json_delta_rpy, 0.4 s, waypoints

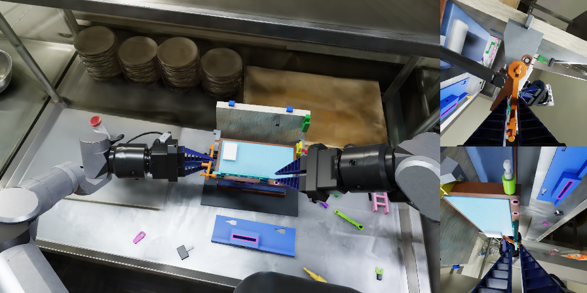R 411 -24 216, 12 69 -72, -97 -6 -22, 13. L 447 148 164, 26 -96 -9, 40 2 92, 15. Camera 95 54 851, 50 10 -86, 19 -98 0

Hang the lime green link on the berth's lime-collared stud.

{"right": {"position": {"x": 0.3, "y": 0.0, "z": 0.0}, "rotation": {"roll": 0.1, "pitch": 0.0, "yaw": 0.0}, "grip": 0.12}, "left": {"position": {"x": -13.1, "y": 60.0, "z": 15.4}, "rotation": {"roll": 0.0, "pitch": 0.2, "yaw": 0.0}, "grip": 0.14}}
